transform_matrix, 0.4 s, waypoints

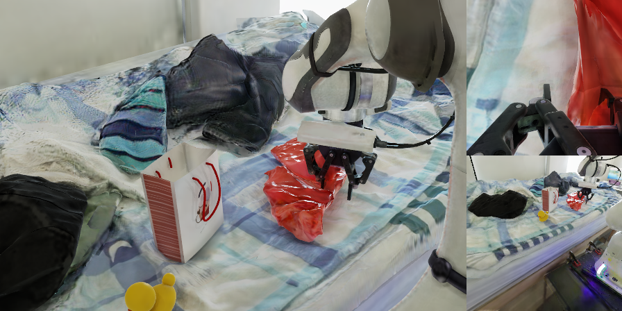R 489 -294 46, -1 0 -100, 85 52 -1, 48. Camera -178 460 652, 71 -53 -47, -60 -80 0
matrix: -0.521 0.853 -0.010 0.489 0.853 0.521 -0.001 -0.294 0.004 -0.009 -1.000 0.046; gripper: 0.048

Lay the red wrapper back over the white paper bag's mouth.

matrix: -0.524 0.852 -0.004 0.489 0.852 0.524 0.005 -0.292 0.006 -0.001 -1.000 0.041; gripper: 0.000
